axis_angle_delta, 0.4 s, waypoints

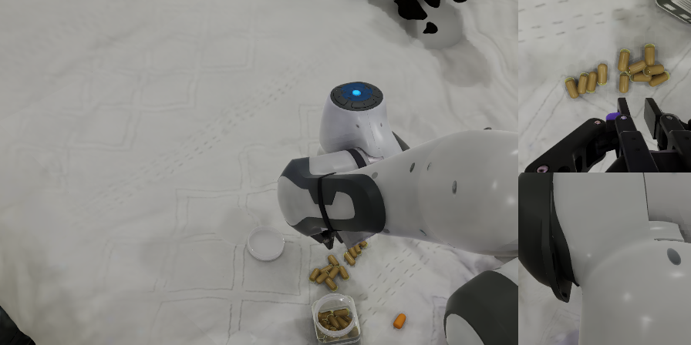R 649 -211 83, -2 0 -100, 10 100 0, 20. Camera 268 243 1011, 49 -37 -79, -61 -80 0

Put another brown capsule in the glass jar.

position: 0.6 -0.2 -4.6; rotation: -0.53 -0.75 -0.39 1.1; gripper: 2.1
